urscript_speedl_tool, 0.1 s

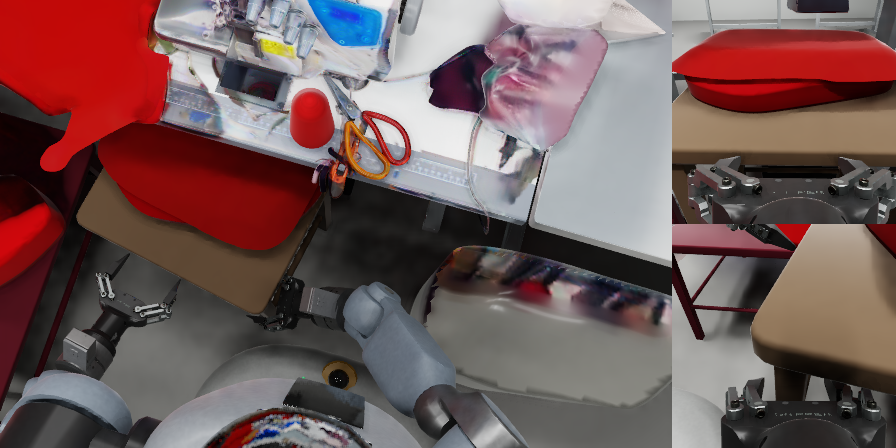R -157 1507 150, -74 65 15, 19 0 98, 66. L -327 1416 200, 40 47 79, 89 0 -45, 103. Camera 1173, 0 98 19, 100 0 0

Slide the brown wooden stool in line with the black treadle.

speedl(in_tool([0.006, 0.000, -0.002, 0.00, 0.00, 0.00]), a=5) # right
rq_move(94) # right
speedl(in_tool([0.002, -0.004, 0.003, -0.01, 0.01, 0.03]), a=5) # left
rq_move(0) # left
